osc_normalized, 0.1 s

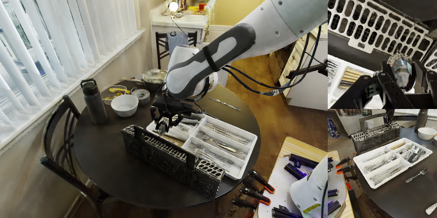R 570 162 184, 10 28 -96, 83 51 23, 43. Camera 221 557 731, 50 -58 -64, -77 -64 -1

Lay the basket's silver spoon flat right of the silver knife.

[-0.001, -0.001, 0.017, -0.014, -0.050, 0.107, 0.94]
